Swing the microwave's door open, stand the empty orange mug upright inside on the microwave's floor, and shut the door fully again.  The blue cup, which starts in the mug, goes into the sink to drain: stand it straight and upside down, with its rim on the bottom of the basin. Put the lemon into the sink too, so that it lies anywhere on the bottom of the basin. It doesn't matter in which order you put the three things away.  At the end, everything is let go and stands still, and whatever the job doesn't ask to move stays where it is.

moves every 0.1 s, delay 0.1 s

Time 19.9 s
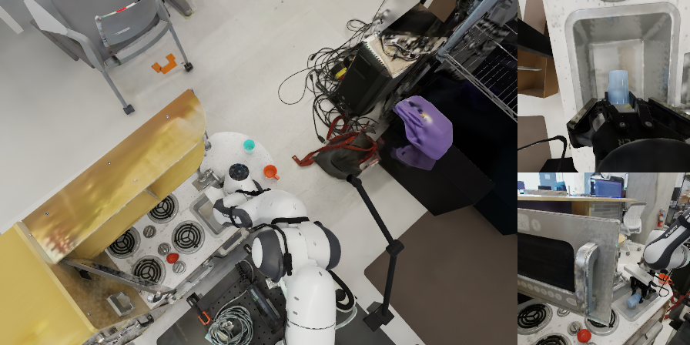C574 R462862323484598489438499578047e515712265

R495512499497502500490
R499508499497502500490
R501506498497501499490
R502506496497501499490
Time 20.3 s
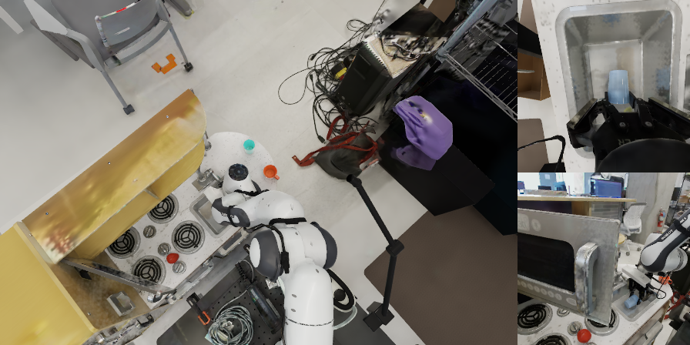C574 R460865324482598489438498578047e513716265

R501506495497502499490
R501506496
R501505497
R502503499
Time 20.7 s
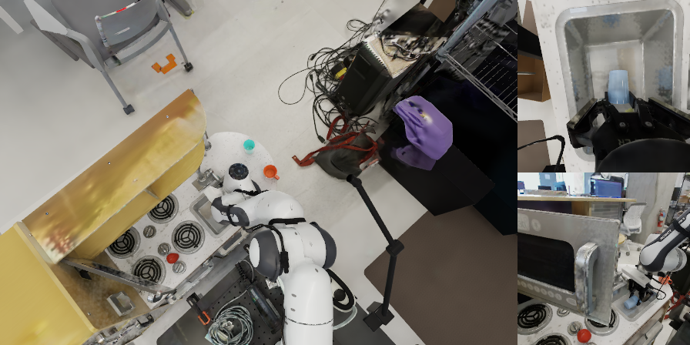C574 R460866323482597487439499579047e513716265

R502502500
R502502499
R502502499
R503502499
R503502499
R503502499500500500516
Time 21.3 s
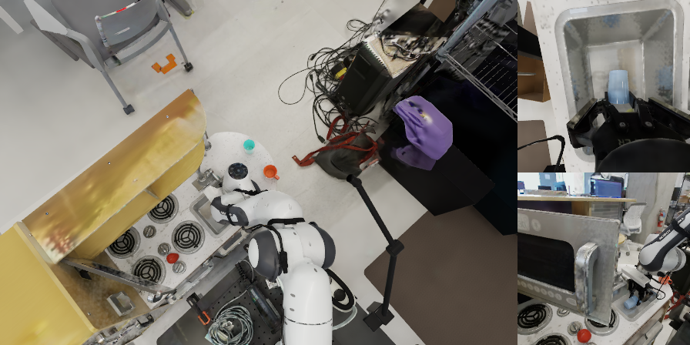C574 R460866323482597486439500579047e513716265

R503502499500500500516
R503502499500500500516
R501501500500500500509
R498499501
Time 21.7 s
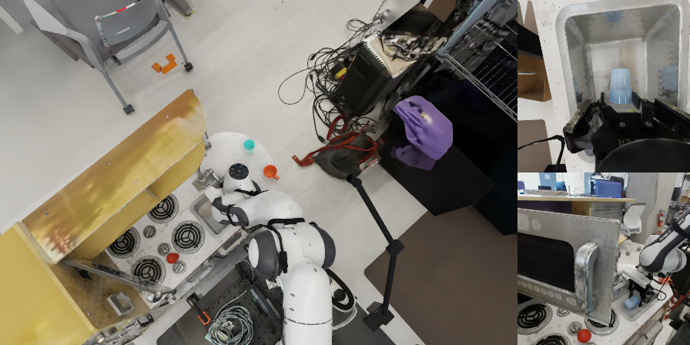C574 R461867322483598486439501579063e513717265

R497497503
R497497502
R498497501
R498498500
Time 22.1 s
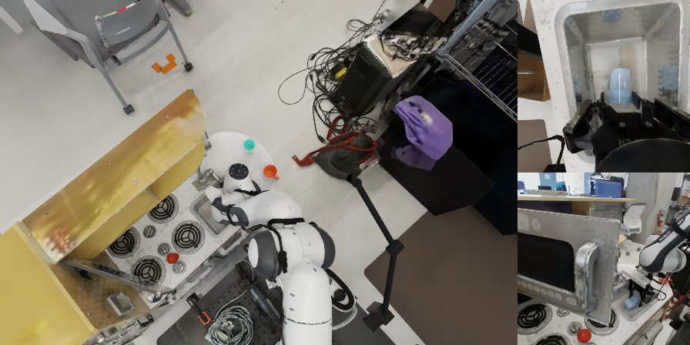C574 R461867323483598486439501579063e512717265

R498498500
R499498500
R498499499504500495500
R497499497508500490500
R494499495516500479500
R492497491523500470500
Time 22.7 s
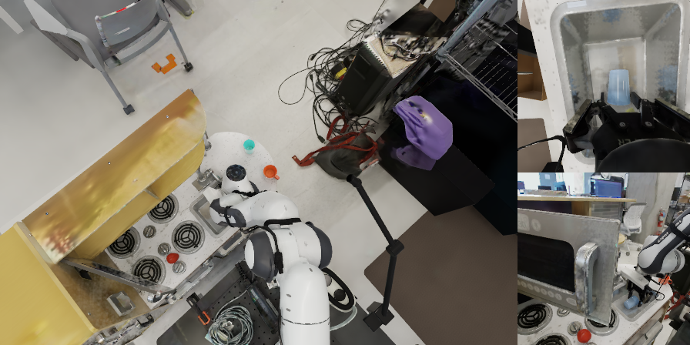C574 R460868323487599490439500579063e507716264

R489493489527500465500
R487488490529500464500
R489486493527501469500
R495488495524501474500
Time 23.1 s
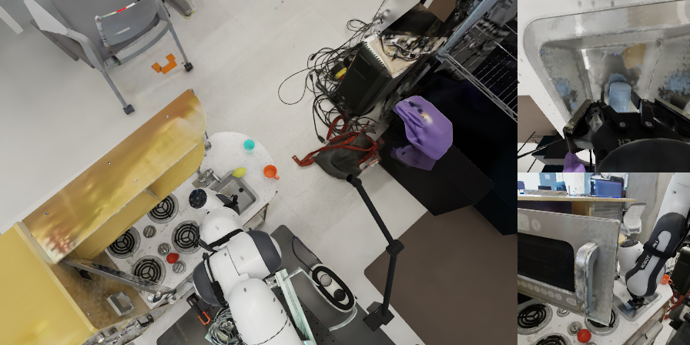C574 R455869320520597513438502578063e477714254

R505494497518501480500
R512501500513501485500
R515504503508501490500
R513505505505501494500
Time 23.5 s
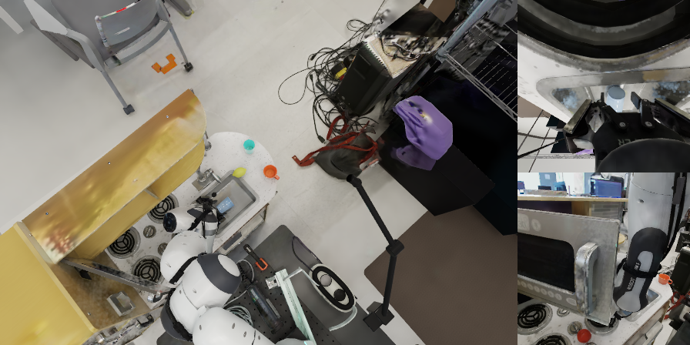C574 R451865318539587529438501579063e458715239

R510504505503500497500
R507503504502500498500
R506503502502500498460
R504504501502500498460
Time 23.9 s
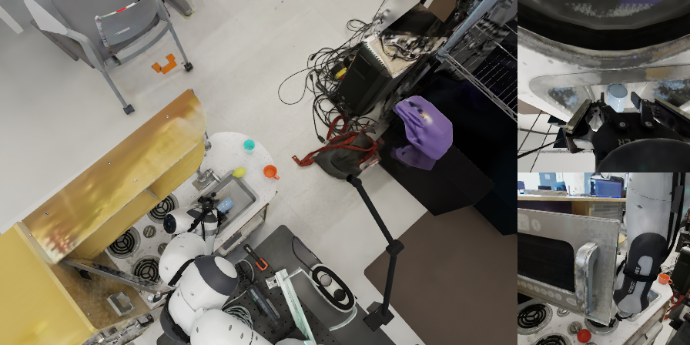C574 R453866319541586531439500579061e457716238

R504504500501500499460
R503504500501500499460
R502503500500500500460
R502503500500500500460
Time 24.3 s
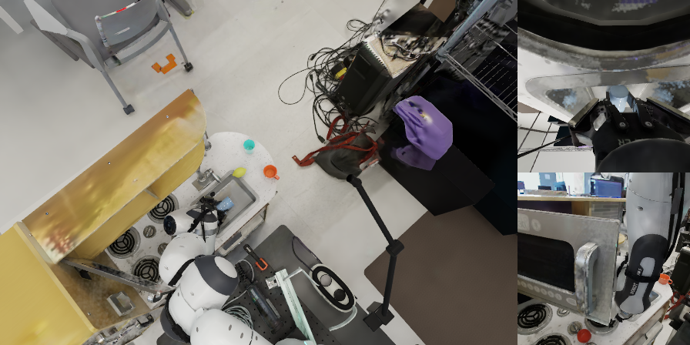C574 R454866319542585533439500579042e457717238

R502503499500500500460
R501503499
R501503499
R501503499
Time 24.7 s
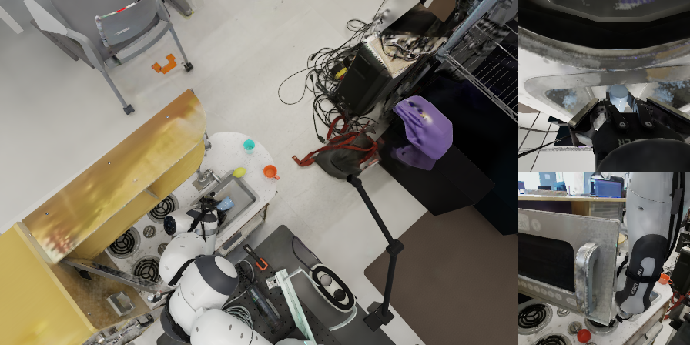C574 R454866319542585533439500579042e457717239

R501503499
R504491501498497499490
R507479504497495498490
R512468507489481490490
R515457509482468484490
R516457508475457477490
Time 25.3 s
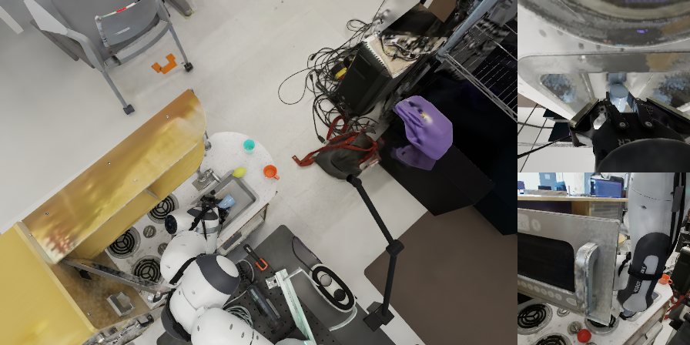C574 R457864322543583534431506572042e458716240

R514462504470451473490
R513469500468448471490e509471505
R512474498467447470490e507476503
R512477498467446469490
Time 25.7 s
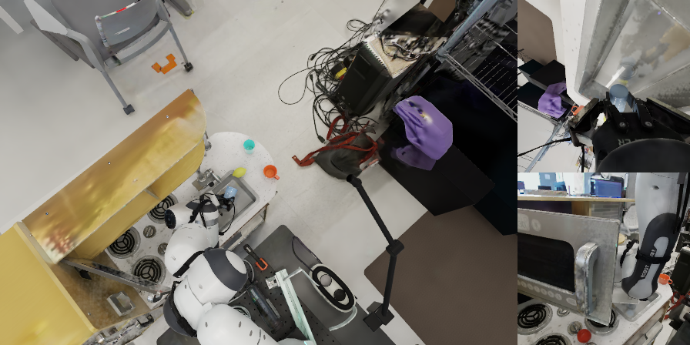C574 R461855327549579536413542527042e461710243

R511478498467445468490
R511481498465446468490
R510483498464448467490
R509486497462451466490
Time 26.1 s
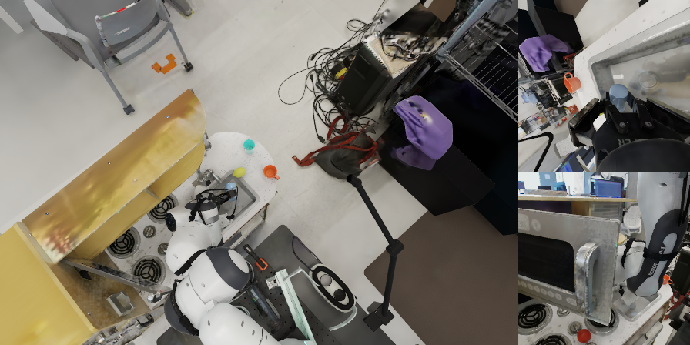C574 R465852330554573541435567465042e462709244

R507489498461452464490
R505492499460453464490
R503494501461453463490
R503497503462455464490
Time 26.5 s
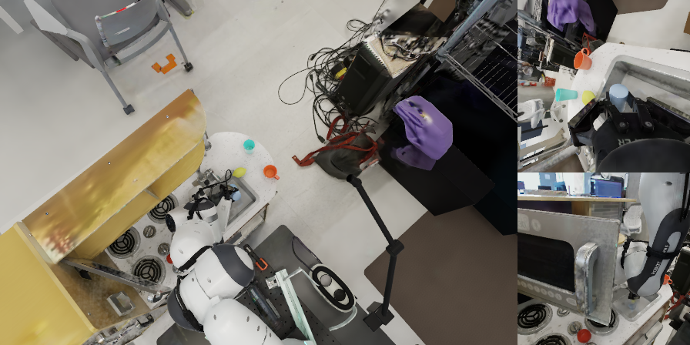C574 R469851330560568543488560421042e465709246

R503501503463456465490
R502504503468461469490
R502506502472466473490
R500512501478475479490
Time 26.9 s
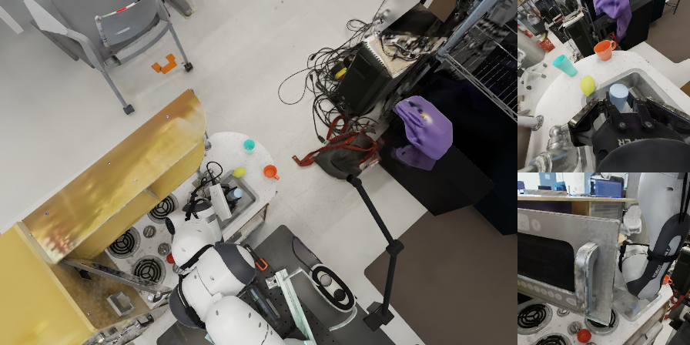C574 R471851332563561547541526412042e465712246

R499518500483482484490
R497521500489488488490
R496522500492492491490
R495516500495495495490
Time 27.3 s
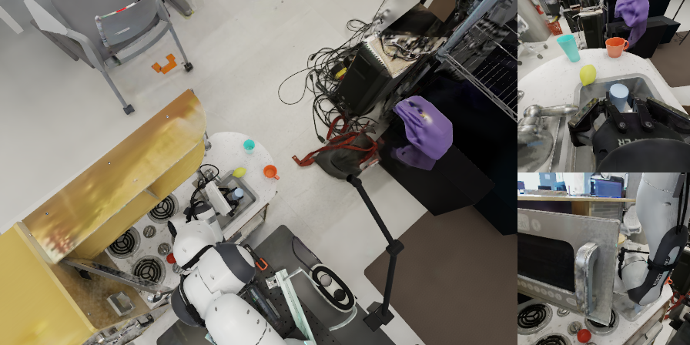C574 R472855332565558550558505419042e465717246

R494509500496497497490
R494503500497498498490
R494501498497498499490
R495501497497499500490
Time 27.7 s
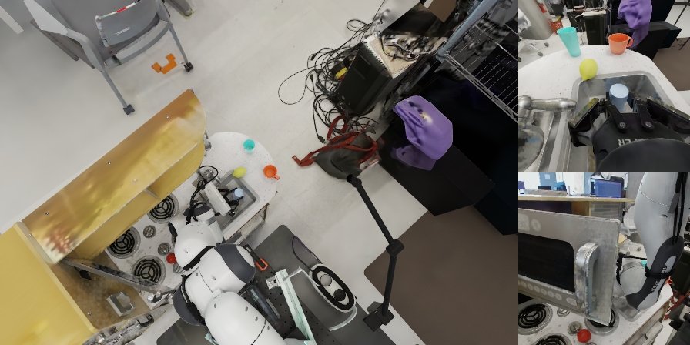C574 R472858333565556551560502420042e465721246

R496501496496499500490
R496501496497499500490
R497501496
R499501497
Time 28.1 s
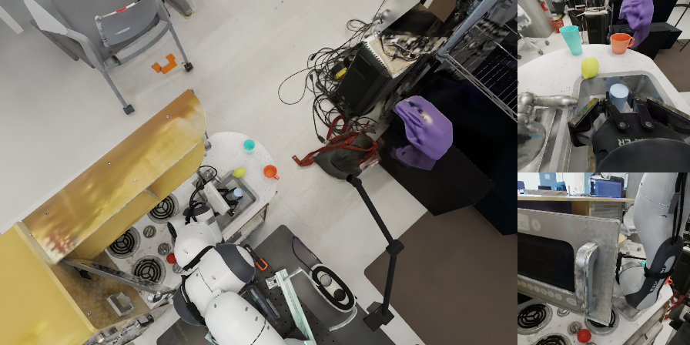C574 R471858333565556551562501421042e465721246

R499501497
R500501497
R500501497
R500501497499501501521
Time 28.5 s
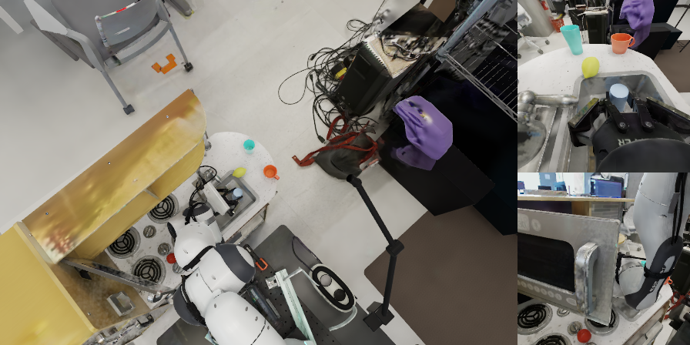C574 R471858333565556551562500421042e465721246

R500501497499501501521
R500501497499501501521
R501499499500500500513
R502497502
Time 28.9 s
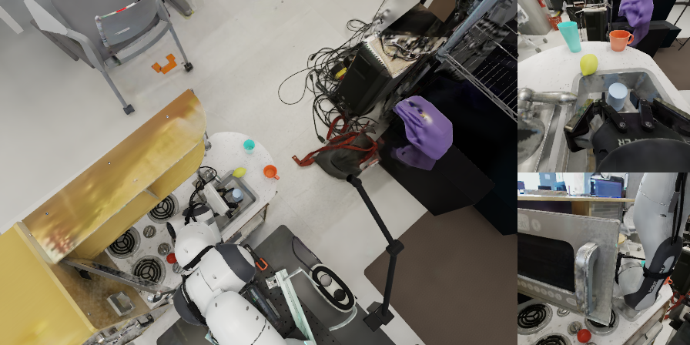C574 R470859331565558550561500421061e465721246

R503497502
R502497502
R502497502
R501497502
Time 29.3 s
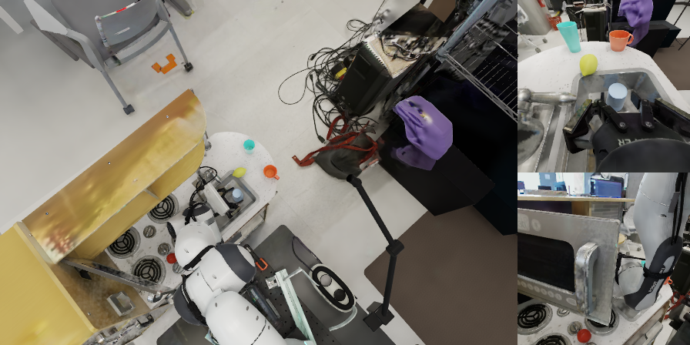C574 R471859332565558550561500421063e465721246

R500497501
R499498500
R499498500
R497486497
R495473495
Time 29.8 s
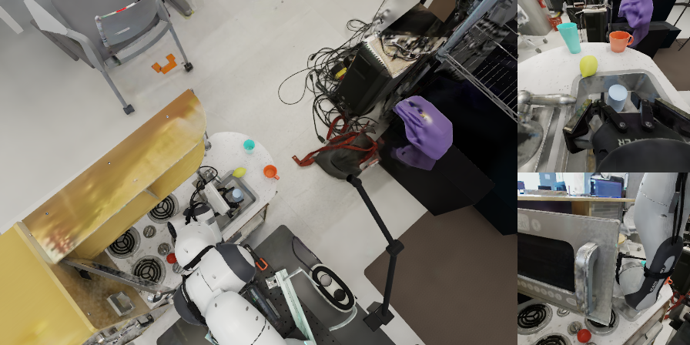C574 R471859332565557550561500421063e465720246

R497457493504507508500
R499446492508514517500
R506451493513525528500
R513459493517532536500
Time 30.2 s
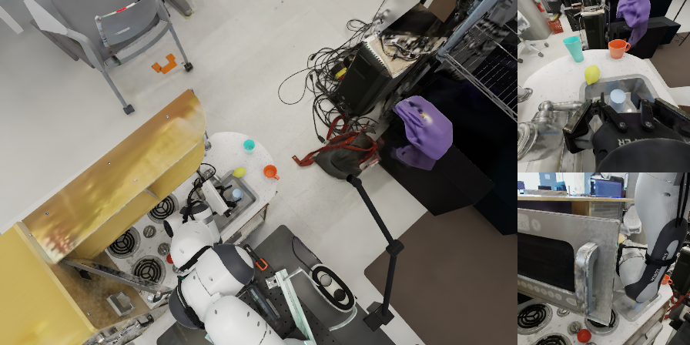C574 R469849332563560549556508418063e465711246

R518469493519537540500
R520476494519538542500
R519480494520540542500
R516481496520541542500
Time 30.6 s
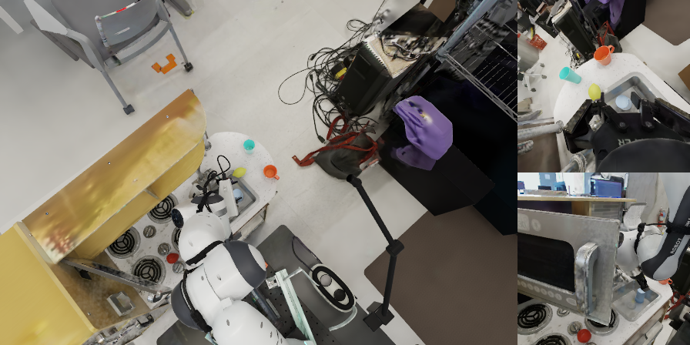C574 R473840332551575542517540410063e471695247

R511482499519543538500
R508484503518545535500
R503489508515550530500
R500494512512553526500
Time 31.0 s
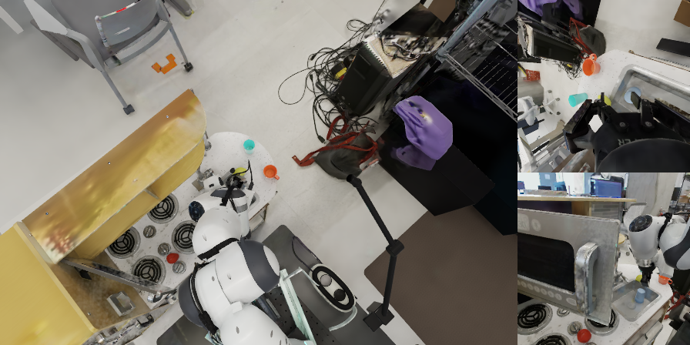C574 R477835333537585538461552424063e477688248

R497499516508556522500
R494503519506557520500
R494504522504558518500
R494506524503558517500
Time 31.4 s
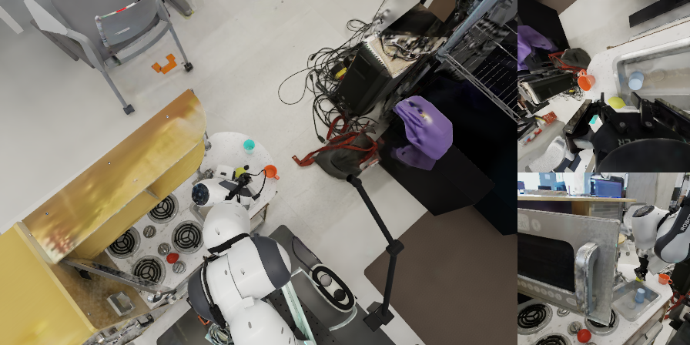C574 R476833336533591526416541463063e483686251

R495510525502558516500
R495514525501559516500
R494516525500559517500
R493517525500559517500
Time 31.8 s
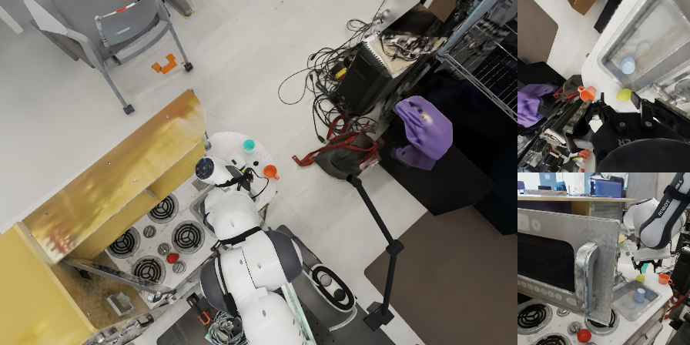C574 R475832341526596512404523518063e489689255

R493517524500557517500
R492517523500556517500
R492516520499550515500
R492514517498544513500
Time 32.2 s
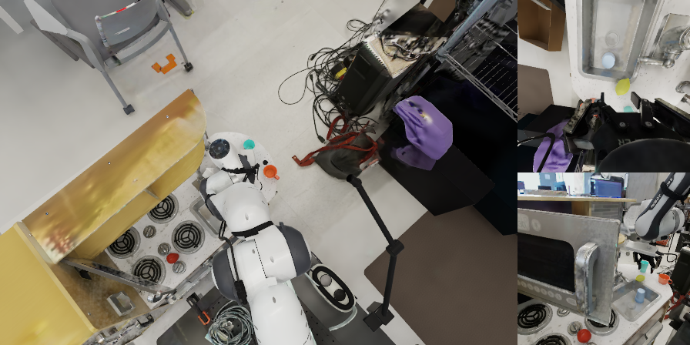C574 R474834348511599504426506567063e494694258

R493513513498533510500
R493511509497525507500
R494510505497516505500
R495510503497510503500
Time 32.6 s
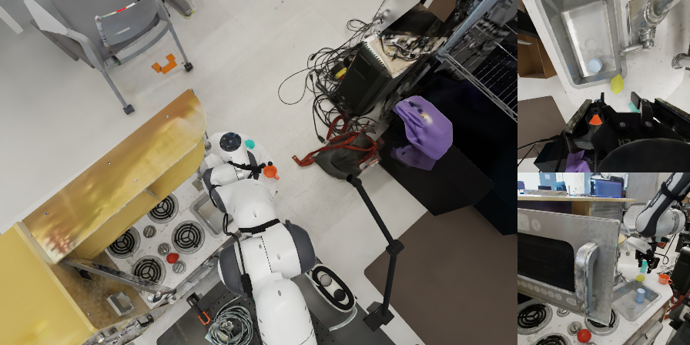C574 R473835351502600503450499587063e497697260

R496509501497507502500
R497509501497505501500
R497509501497504501500
R497509501497504501500
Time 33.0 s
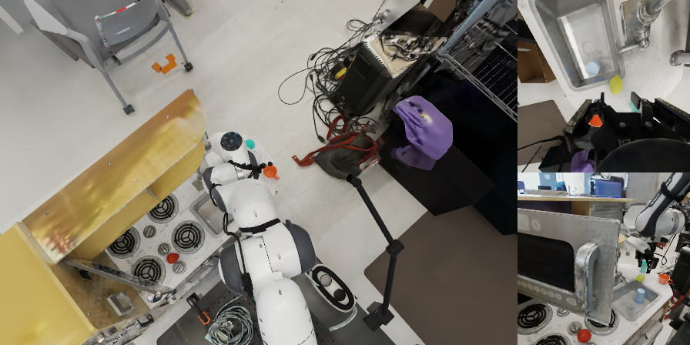C574 R473835352501600502454498589063e497698260

R498508502497503501500
R499505503
R499501503
R499499502
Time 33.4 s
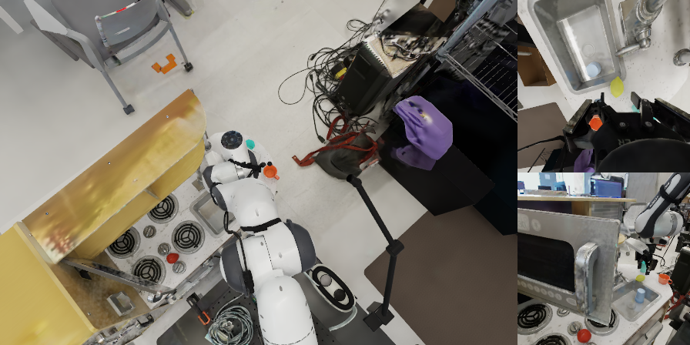C574 R472838352500600500456500590063e497701261

R499498501
R499498499
R500499498
R501499498
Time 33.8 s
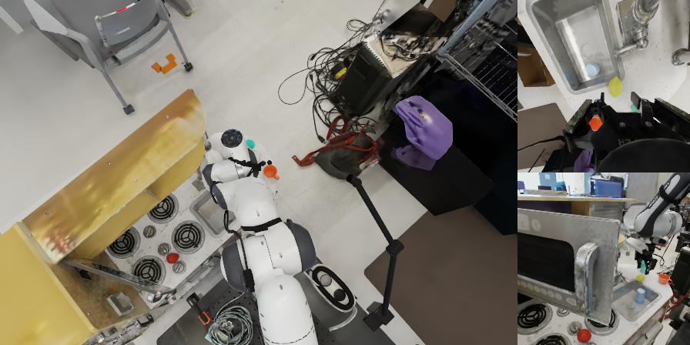C574 R472838352500600500457500590063e498702261

R501499498
R501499498
R501499498
R501499498
R501499498
R501499498
R501499498
R501499498
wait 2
R501498500
R500498500
R500508502501502500500
R500518503501505500500
R500530504501506500500
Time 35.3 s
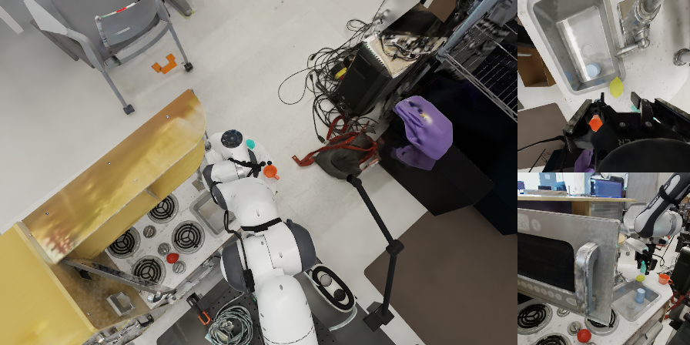C574 R472838352500600499457501590063e498702262

R500541506501505500500
R498542508502503500500
R497538512503502500500
R496527513503502500500
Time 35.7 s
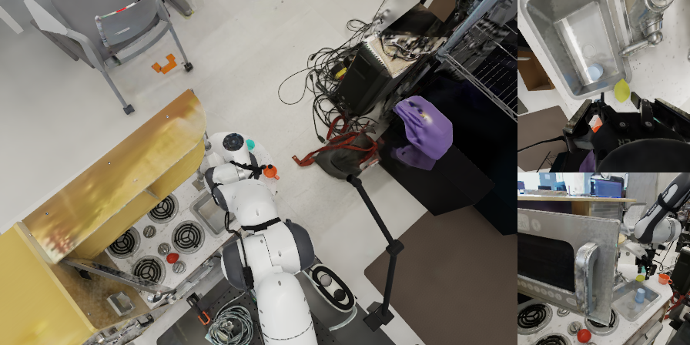C574 R473845349500600497461503592063e497706262

R496518514503501500500
R496511514503501501500
R496508513503501501500
R497508511
